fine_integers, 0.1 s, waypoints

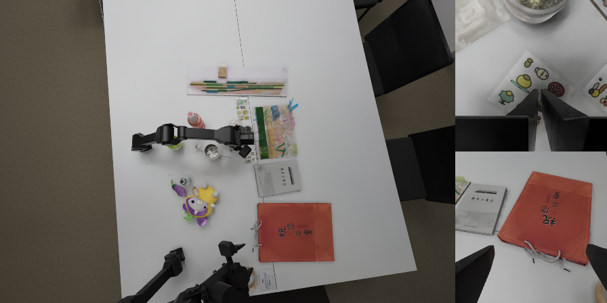R 355 -311 280, 76 -1 -65, -1 -100 0, 86. L 486 145 34, 17 -3 -98, 48 -87 11, 3. Camera 396 15 983, 3 11 -99, 95 -33 0
35515,-31082,28011,28502,-157,13097,8600,48561,14504,3442,29634,7673,2476,319

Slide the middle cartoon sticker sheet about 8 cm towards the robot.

35507,-31090,28026,28498,-169,13102,8600,48523,14500,5437,29519,7644,2720,4424
